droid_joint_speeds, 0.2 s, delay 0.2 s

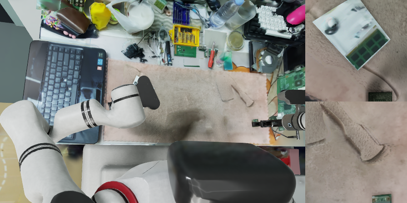R joints 9 47 -135 -95 -97 -52 190, 187 -448 36, 0 0 -100, 9 -100 0, 50. L joints -33 -107 128 112 138 105 -187, 197 131 36, -1 -1 -100, -90 -43 1, 55. Camera 133 201 858, 14 -24 -96, 2 -97 24

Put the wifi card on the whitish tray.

[0.03, 0.06, -0.02, 0.06, -0.03, 0.00, 0.00, 0.20, 0.01, -0.03, 0.04, -0.09, 0.04, -0.08, 0.04, 0.14]
